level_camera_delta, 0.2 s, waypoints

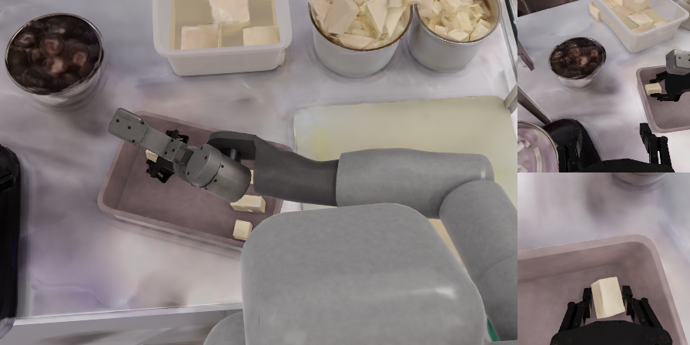R -177 1024 487, -48 73 48, 44 -28 85, 37. L -380 818 372, 27 57 77, 95 -1 -32, 72. Camera 1051, 0 92 40, 100 0 0

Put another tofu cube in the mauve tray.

R500500500500500500505
